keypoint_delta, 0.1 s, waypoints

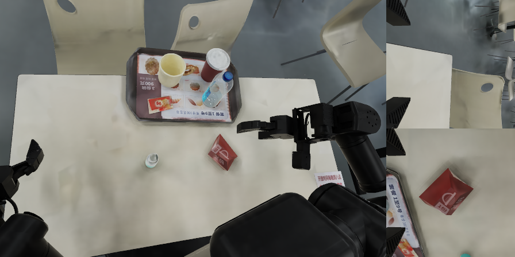R 370 745 240, -42 90 11, -90 -43 0, 108. L -308 740 166, -14 58 80, 98 -1 17, 108. Camera 859, 24 92 30, 97 -25 0

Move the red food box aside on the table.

R483507491515494529513518467
